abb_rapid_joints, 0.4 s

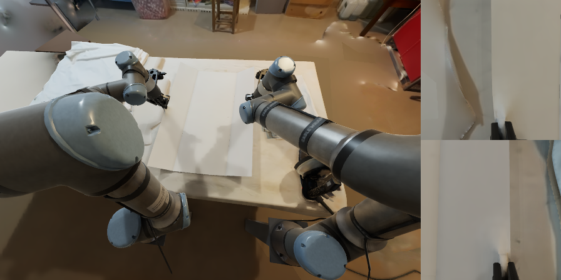R joints -63 -110 -107 -39 91 30, 610 -136 92, 21 12 -97, -3 -99 -13, 9. L joints -68 -105 -110 -54 81 23, 565 342 93, 9 -13 -99, -3 -99 13, 9. Camera 78 3 769, 41 9 -91, 11 -99 -5
T_ROB_R: MoveAbsJ [-62.7,-109.7,-107.5,-38.8,90.5,29.6], vmax, fine, tool0;
T_ROB_R: g_MoveTo 9.1;
T_ROB_L: MoveAbsJ [-67.8,-104.8,-109.7,-54.0,81.3,22.9], vmax, fine, tool0;
T_ROB_L: g_MoveTo 8.9;

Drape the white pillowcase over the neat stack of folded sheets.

T_ROB_R: MoveAbsJ [-68.3,-108.8,-96.0,-49.9,96.2,23.6], vmax, fine, tool0;
T_ROB_R: g_MoveTo 0.0;
T_ROB_L: MoveAbsJ [-72.0,-103.0,-98.8,-67.4,77.4,17.4], vmax, fine, tool0;
T_ROB_L: g_MoveTo 0.3;
